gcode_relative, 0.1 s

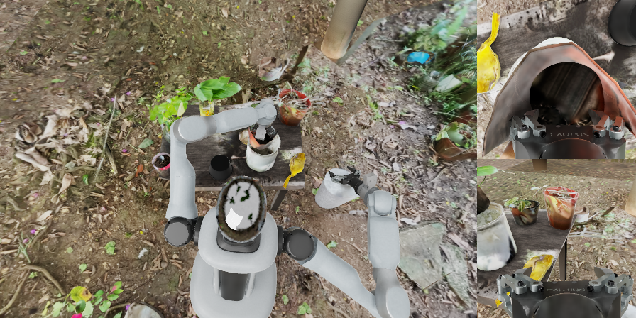R 416 -452 256, 75 31 -59, 36 -93 -2, 101. L 578 -68 238, 26 -5 -96, 13 99 -2, 83. Camera -169 3 1377, 46 3 -89, 11 -99 2

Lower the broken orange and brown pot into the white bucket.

T2 G91 G1 X-0.5 Y-2.4 Z0.2 A-0.1 B0.1 C0.0 S100.9
